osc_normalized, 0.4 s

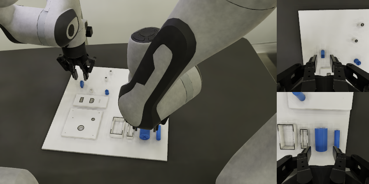R 282 -83 67, 0 -1 -100, -23 -97 1, 47. L 538 109 64, 0 0 -100, -27 -96 0, 29. Camera -151 5 702, 67 -10 -74, -15 -99 0

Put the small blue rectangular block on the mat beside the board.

[-0.001, -0.002, 0.002, 0.000, 0.000, 0.000, -0.11, 0.005, -0.002, -0.001, 0.000, 0.000, 0.000, 0.32]
